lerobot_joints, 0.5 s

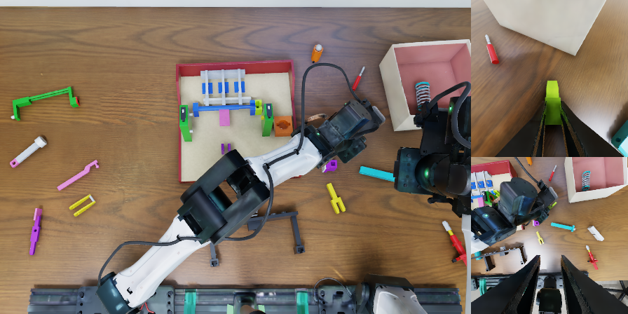R joints -5 65 79 -83 -1 0, 219 -267 269, 36 -2 -93, -7 -100 0, 31. L joints -54 145 109 -8 3 3, 384 -266 14, 39 -59 -71, -83 -55 0, 21. Camera 24 27 900, 32 0 -95, 0 -100 0
{"right_j1.pos": -4.8, "right_j2.pos": 65.1, "right_j3.pos": 79.4, "right_j4.pos": -83.1, "right_j5.pos": -1.3, "right_j6.pos": -0.3, "right_grip.pos": 34, "left_j1.pos": -53.6, "left_j2.pos": 145.4, "left_j3.pos": 109.0, "left_j4.pos": -8.3, "left_j5.pos": 2.9, "left_j6.pos": 2.8, "left_grip.pos": 23}

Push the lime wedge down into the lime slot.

{"right_j1.pos": -11.7, "right_j2.pos": 73.7, "right_j3.pos": 83.4, "right_j4.pos": -88.0, "right_j5.pos": -27.9, "right_j6.pos": -5.2, "right_grip.pos": 33, "left_j1.pos": -52.3, "left_j2.pos": 143.3, "left_j3.pos": 114.8, "left_j4.pos": -16.3, "left_j5.pos": 5.9, "left_j6.pos": 4.6, "left_grip.pos": 0}
